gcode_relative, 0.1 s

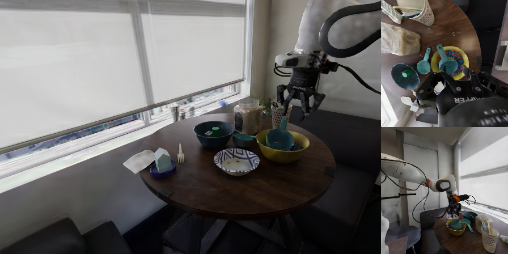R 515 -52 156, 14 -5 -99, -99 5 -14, 55. Camera 296 627 406, 68 -62 -39, -70 -71 -7

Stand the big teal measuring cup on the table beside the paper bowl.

G91 G1 X3.1 Y-4.0 Z1.1 A-0.2 B-0.2 C3.3 S49.5
